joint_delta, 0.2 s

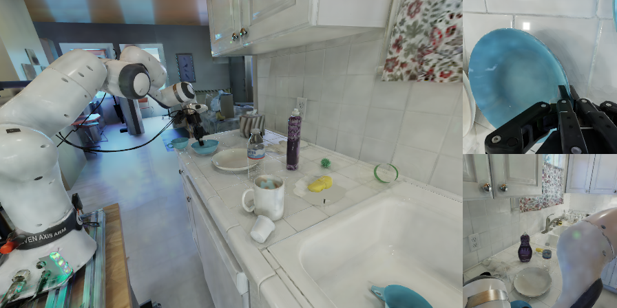R joints 29 52 17 -64 -33 91 54, 578 352 32, -2 -49 -87, 4 87 -49, 4. Camera 217 -602 377, 46 80 -38, 85 -52 -7

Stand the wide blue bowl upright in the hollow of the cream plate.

R503503500508500494499496
